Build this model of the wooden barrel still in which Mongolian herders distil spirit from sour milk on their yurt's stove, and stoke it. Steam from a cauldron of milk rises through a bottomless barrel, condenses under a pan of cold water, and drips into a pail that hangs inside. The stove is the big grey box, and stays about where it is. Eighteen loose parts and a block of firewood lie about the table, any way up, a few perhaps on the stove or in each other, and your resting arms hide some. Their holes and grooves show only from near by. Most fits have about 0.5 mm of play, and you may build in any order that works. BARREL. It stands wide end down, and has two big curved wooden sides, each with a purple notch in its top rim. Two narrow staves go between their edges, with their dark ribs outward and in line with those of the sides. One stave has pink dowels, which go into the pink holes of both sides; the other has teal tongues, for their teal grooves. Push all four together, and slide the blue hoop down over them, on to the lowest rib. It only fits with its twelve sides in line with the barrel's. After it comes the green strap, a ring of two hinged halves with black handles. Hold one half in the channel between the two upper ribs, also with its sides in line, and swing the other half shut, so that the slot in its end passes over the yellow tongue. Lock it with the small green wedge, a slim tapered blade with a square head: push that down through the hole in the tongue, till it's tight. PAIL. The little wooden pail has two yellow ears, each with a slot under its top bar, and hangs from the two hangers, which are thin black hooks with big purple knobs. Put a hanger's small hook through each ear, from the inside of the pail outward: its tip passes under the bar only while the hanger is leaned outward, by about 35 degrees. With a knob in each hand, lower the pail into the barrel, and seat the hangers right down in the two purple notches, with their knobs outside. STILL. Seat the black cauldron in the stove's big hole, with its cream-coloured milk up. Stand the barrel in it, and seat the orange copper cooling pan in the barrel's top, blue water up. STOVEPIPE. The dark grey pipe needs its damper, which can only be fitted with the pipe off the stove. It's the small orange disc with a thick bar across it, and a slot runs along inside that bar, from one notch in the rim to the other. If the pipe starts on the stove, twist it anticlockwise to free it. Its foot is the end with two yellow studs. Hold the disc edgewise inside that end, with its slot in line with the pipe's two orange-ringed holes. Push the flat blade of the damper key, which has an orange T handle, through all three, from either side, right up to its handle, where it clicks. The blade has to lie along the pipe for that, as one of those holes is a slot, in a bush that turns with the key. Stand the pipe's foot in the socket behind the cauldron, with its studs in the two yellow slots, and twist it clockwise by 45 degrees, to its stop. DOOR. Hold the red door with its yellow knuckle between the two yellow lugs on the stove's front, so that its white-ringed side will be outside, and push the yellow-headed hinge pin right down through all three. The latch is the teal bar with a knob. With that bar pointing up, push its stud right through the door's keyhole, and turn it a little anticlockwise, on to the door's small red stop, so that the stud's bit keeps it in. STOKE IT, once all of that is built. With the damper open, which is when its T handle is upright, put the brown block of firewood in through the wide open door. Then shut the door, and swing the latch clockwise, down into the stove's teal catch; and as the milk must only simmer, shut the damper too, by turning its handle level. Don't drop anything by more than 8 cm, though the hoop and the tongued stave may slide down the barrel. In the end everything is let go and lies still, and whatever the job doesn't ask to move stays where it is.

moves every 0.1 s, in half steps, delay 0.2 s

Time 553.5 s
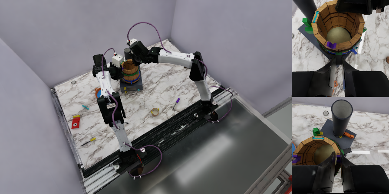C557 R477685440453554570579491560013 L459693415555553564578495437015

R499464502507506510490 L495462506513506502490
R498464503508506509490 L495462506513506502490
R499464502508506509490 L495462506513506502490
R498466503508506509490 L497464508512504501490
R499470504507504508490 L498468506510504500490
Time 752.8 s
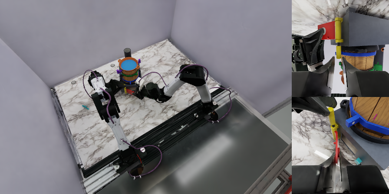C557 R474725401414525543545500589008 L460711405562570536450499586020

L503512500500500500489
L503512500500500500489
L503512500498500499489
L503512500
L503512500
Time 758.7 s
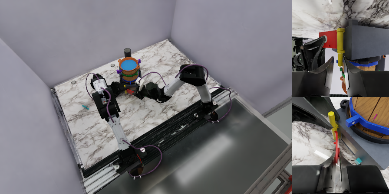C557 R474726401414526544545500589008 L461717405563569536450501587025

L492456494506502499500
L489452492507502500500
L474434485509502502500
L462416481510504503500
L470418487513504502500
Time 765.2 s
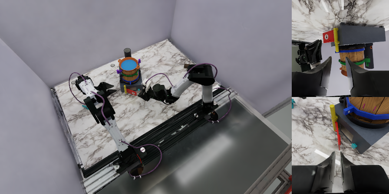C557 R485722396414526544546500589013 L441710396553575539449491586036

L422504457503508542500
L415500457502508544500
L412498457503508547500
L416494462504508545500
L407492464503508547500
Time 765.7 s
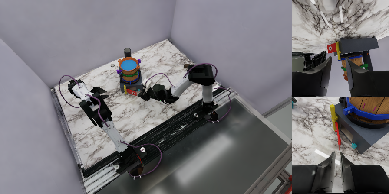C557 R485722396414526544546500589013 L428716388540584536453485587036

L402490465501510548500
L404488468501510548500
L399494465499510549500
L401502462494510545500
L405502464492508544500
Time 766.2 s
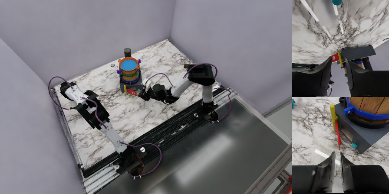C557 R485722396414526544546500589013 L414718381524591533459478589036

L423500476495508536500
L435508477493506530500
L440510480493506527500
L439508482494506525500
L440506483494504525500
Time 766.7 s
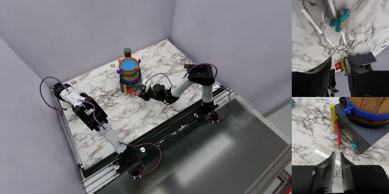C557 R485722396414526544546500589013 L403719375510595529466476591036

L446504485495504524500
L451502489496504522500
L454500491497504520500
L453500493498504519500
L454500491498502519500
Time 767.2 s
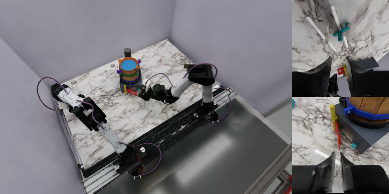C557 R485722396414526544546500589013 L398720373504597525469478592036

L456500492498502519500
L462498494500502517500
L468498496499502514500
L471496499500502513500
L473496500500502513500
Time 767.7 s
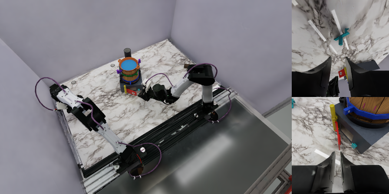C557 R485722396414526544546500589013 L395721371500597523470478593036

L473496500500502513500
L473496500500502513500
L476496499502502511500
L483498500501500508500
L490498500
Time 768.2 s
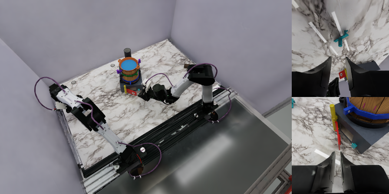C557 R485722396414526544546500589013 L394721371498597523471477593036

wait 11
L502498501499500502500
L499498502
hold
hold
hold
hold
hold
hold
hold
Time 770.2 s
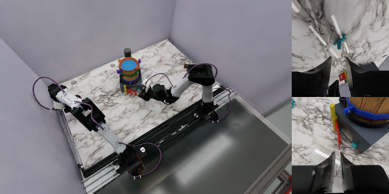C557 R485722396414526544546500589013 L391721371494597523472476593036

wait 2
L503512502
L502524507
L501534508
L502544511
L506544509
L510550507
L511548506
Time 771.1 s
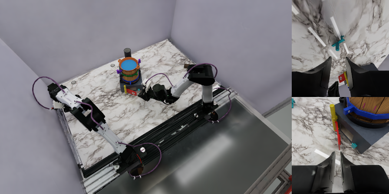C557 R485722396414526544546500589013 L390721372492597524473474593036

L506548505
L506548505
L508546503
L510546503
L510544503
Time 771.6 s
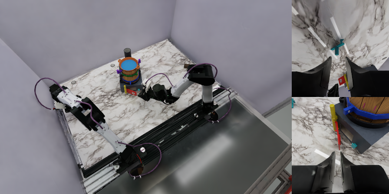C557 R485722396414526544546500589013 L389725373492597524473474593036

L510542503
L512538501
L511534498496498495500
L512532497496498495500
L511530498496498495500
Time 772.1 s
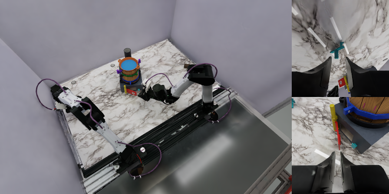C557 R485722396414526544546500589013 L389728374492597525473474593036

L512530497496498495500
L511526498
L508516499
L502504501
hold
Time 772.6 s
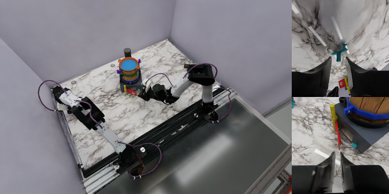C557 R485722396414526544546500589013 L391731374494597523472476593036

hold
hold
hold
L500498500500500500464
L500498500500500500464
L500498500500500500477
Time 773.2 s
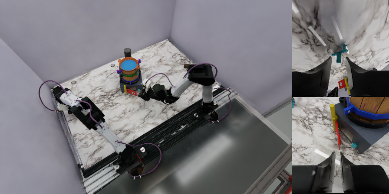C557 R485722396414526544546500589013 L391732374494597523471476593030

L501498498500500500490
L500498500500500500490
L500498500500500500490
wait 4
R525466493507486498500 L508464499502506501490
R548432486514474495500 L517432500503512502490
R565412483518466493500 L533422502506524505490
R562408484520466493500 L546412505508534509490
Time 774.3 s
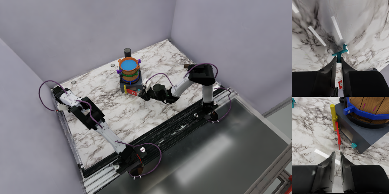C557 R486721395413526542544499590013 L391732374494597522471477593011

R557442490520468487500 L550410510513540512490
R561478488520470480500 L557418507514542511490
R565490486521468475500 L563436502511544508490
R561488485521470478500 L563450499511544506490
R559476484520470483500 L564452500512544507490
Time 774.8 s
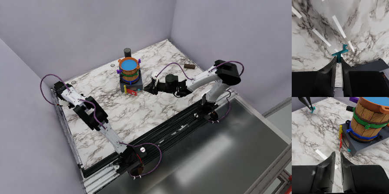C557 R496698392405518527526490596013 L398722374494596526487474596011

R559474484521468485500 L565448503514546508490
R556484485520470483500 L559446504514544508490
R556482485522470484500 L557442507517546510490
R556480482522468484500 L560444507516546509490
R549478484520470487500 L560450502514544508490
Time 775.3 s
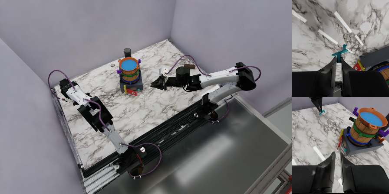C557 R507684389402515513510477597013 L409716374498596529510471595011

R548462486522470491500 L562448504516544509490
R545448483524468495500 L565448503516546509490
R540450483521470495500 L560450500515544506490
R544446481521470498500 L560448502517546508490
R545448479521468498500 L564450500517546508490
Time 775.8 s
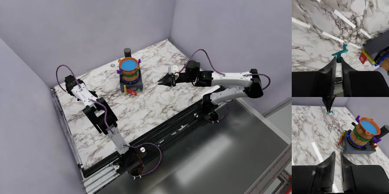C557 R517675386401515500494465593013 L418710375501594534532467589011

R543456482520470497500 L563454499515544506490
R544448481521470498500 L567452500515544506490
R544448478522468501500 L566450502517546508490
R541454478520470500500 L563454499515542506490
R496480475512476497522 L571450498517548508490
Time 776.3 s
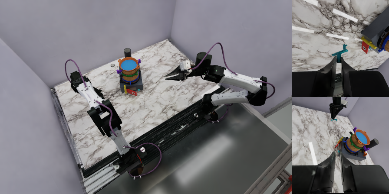C557 R526661384402511487483451586013 L428704375505592539553464577011

R453504470505482494522 L576448499520552507490
R445518477500488493516 L561458498516542505490
R426524490498498493500 L565454496518544506490
R420508503502508501500 L570452497518548506490
R434496506502510504500 L558460496516540505490
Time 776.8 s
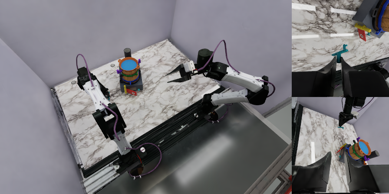C557 R526658377405513472470447579034 L439698376510590543571463560011

R454492508502508504500 L568454498518546506490
R475486521501512506500 L568450498520548507490
R486480519500508507500 L581446498521554508490
R486482515499506504500 L590438500524560508490
R488486513499506504500 L589432501528560509490
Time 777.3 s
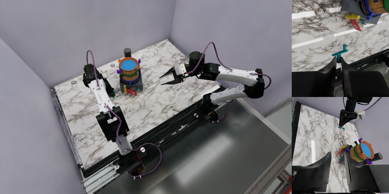C557 R518661376405515473470446578034 L449693376517588545584464539011

R489488512 L585428503528560509490
R492494511 L584424505533558509490
R495498506 L584420508534560508490
L585420503534560508490
L586420504534560508490
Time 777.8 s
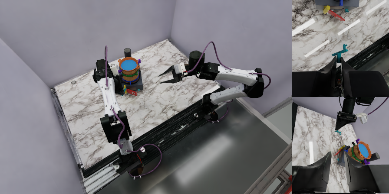C557 R516659378404513475473445579034 L465686375527585545594466507011

L586422504535558506490
L586424502535558506490
L584422500536558505490
L584420500536558505490
L583424499535556503490
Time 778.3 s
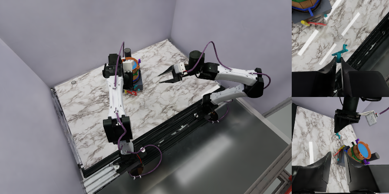C557 R516658378404512476473445579034 L480678376538581545592473472011

L573430499533550502490
L563442499527544500490
L542456501521532498490
L536462502520528497490
L533468502517524498490
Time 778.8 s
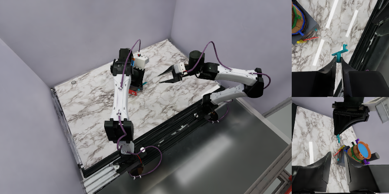C557 R516658378404512476473445579034 L493669376547576545581483444011

L535468503517524498490
L536466505515524496490
L532466507515522496490
L530470507514522495490
L531474505514522495490
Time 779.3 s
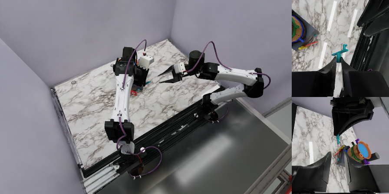C557 R516658378404512476473445579034 L497666376550574544576487436011

L529474504514520495490
L526476505512516494490
L521476505511514496490
L517476508509512494490
L515476506509510494490
